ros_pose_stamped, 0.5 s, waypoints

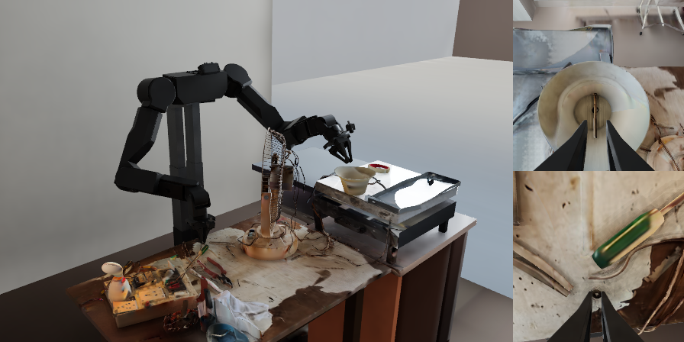R 346 -236 18, 14 -3 -99, -17 -98 1, 9. L 666 222 326, 70 0 -71, -1 -100 0, 19. Camera 1717 -1164 904, -70 62 -34, 66 75 0
right_pose: {position: {x: 0.3461, y: -0.2357, z: 0.0179}, orientation: {x: 0.994, y: -0.087, z: 0.071, w: 0.010}}
right_gripper: {position: 0.0092}
left_pose: {position: {x: 0.6661, y: 0.2218, z: 0.3260}, orientation: {x: -0.925, y: 0.004, z: -0.381, w: 0.000}}
left_gripper: {position: 0.0190}

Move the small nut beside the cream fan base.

right_pose: {position: {x: 0.3443, y: -0.1486, z: 0.0590}, orientation: {x: 0.988, y: 0.094, z: 0.126, w: -0.011}}
right_gripper: {position: 0.0000}
left_pose: {position: {x: 0.5715, y: 0.2175, z: 0.3228}, orientation: {x: -0.905, y: 0.070, z: -0.418, w: -0.030}}
left_gripper: {position: 0.0200}
